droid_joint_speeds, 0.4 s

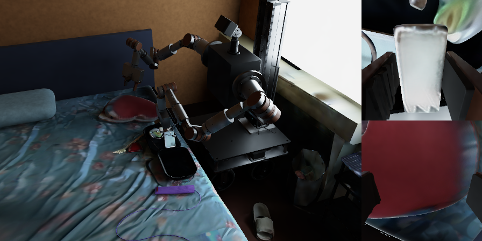R joints -62 43 98 -118 56 126 -7, 467 -455 205, 27 2 -96, 59 -79 15, 72. L joints -135 -108 150 -79 -40 104 -85, 360 -39 115, -10 -14 -98, -1 -99 14, 33. Camera 821 1538 1290, -28 -78 -56, -94 34 0

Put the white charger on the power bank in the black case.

[0.00, 0.00, 0.00, 0.00, 0.00, 0.00, 0.00, 0.00, 0.15, 0.01, 0.04, 0.08, 0.14, -0.13, 0.07, 0.64]
